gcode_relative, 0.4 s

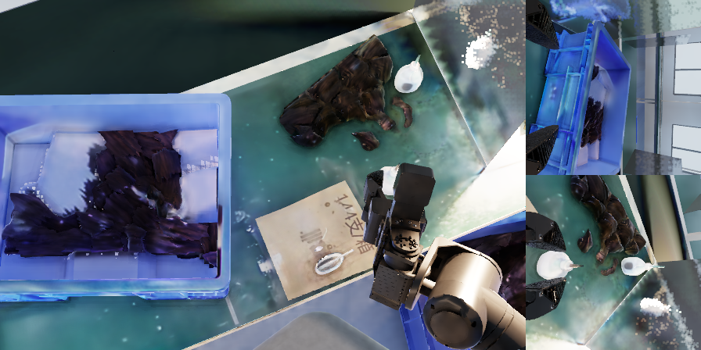R 373 -328 76, 63 -43 -65, -57 -82 0, 33. L 259 232 190, 95 -12 -29, -12 -99 3, 92. Camera 134 2 1101, 30 -12 -95, -38 -93 0

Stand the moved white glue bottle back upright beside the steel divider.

T1 G91 G1 X2.4 Y-1.5 Z-0.9 A-0.1 B0.0 C0.3 S6.8
